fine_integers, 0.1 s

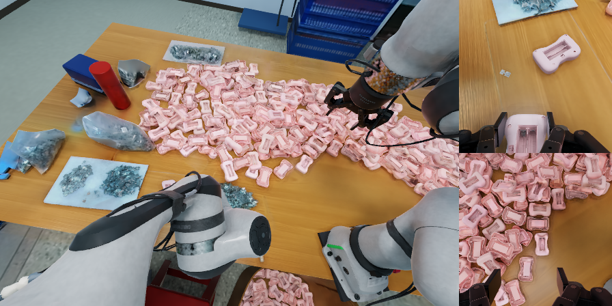R 331 -392 330, 17 -19 -97, -76 -65 0, 71. L 180 62 49, 30 44 -85, 84 -54 2, 52. Camera 64 4 710, 46 -15 -88, -16 -98 9
33109,-39166,33009,27348,-12649,3581,7097,18030,6226,4876,-24561,-13422,-7241,5218

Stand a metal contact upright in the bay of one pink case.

33102,-39167,33008,27348,-12649,3578,7158,17469,6698,4364,-25084,-13634,-6000,3736
